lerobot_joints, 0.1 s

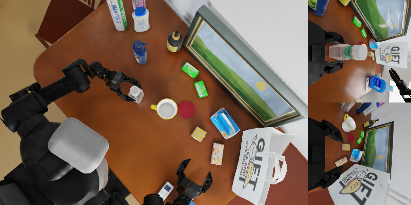R joints 20 -7 -29 -154 19 69 60, 372 -341 217, 79 20 -58, 27 -96 3, 92. L joints 13 23 -4 -123 -11 31 -64, 367 93 96, 30 -77 -56, -93 -36 0, 54. Camera 279 -149 1530, 9 11 -99, 76 -65 0
{"right_j1.pos": 19.7, "right_j2.pos": -7.0, "right_j3.pos": -28.5, "right_j4.pos": -154.1, "right_j5.pos": 18.5, "right_j6.pos": 69.4, "right_j7.pos": 60.1, "right_grip.pos": 100, "left_j1.pos": 13.0, "left_j2.pos": 22.9, "left_j3.pos": -3.6, "left_j4.pos": -123.0, "left_j5.pos": -10.9, "left_j6.pos": 30.9, "left_j7.pos": -64.5, "left_grip.pos": 58}

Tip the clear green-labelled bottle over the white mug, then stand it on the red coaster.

{"right_j1.pos": 19.7, "right_j2.pos": -7.0, "right_j3.pos": -28.5, "right_j4.pos": -154.1, "right_j5.pos": 18.5, "right_j6.pos": 69.4, "right_j7.pos": 60.1, "right_grip.pos": 100, "left_j1.pos": 13.1, "left_j2.pos": 22.9, "left_j3.pos": -3.6, "left_j4.pos": -122.9, "left_j5.pos": -10.9, "left_j6.pos": 30.8, "left_j7.pos": -64.5, "left_grip.pos": 41}
